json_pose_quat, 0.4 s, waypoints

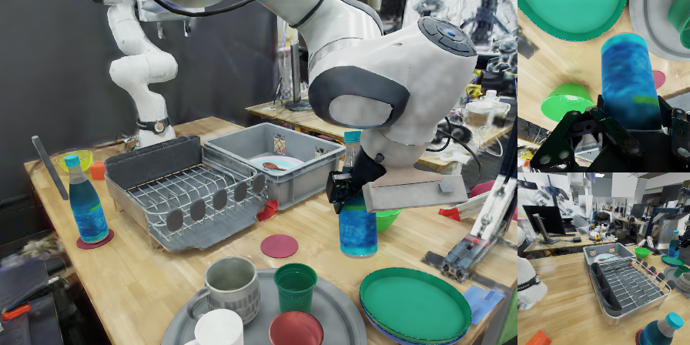R 685 -170 180, 17 44 -88, -89 46 6, 66. Camera 236 -520 515, 51 75 -42, 81 -58 -6
{"arm": {"position": [0.685, -0.170, 0.180], "rotation": [0.192, -0.499, 0.832, 0.150], "gripper": 0.066}}

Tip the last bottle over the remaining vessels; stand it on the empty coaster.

{"arm": {"position": [0.627, -0.194, 0.202], "rotation": [0.075, -0.483, 0.867, 0.095], "gripper": 0.026}}
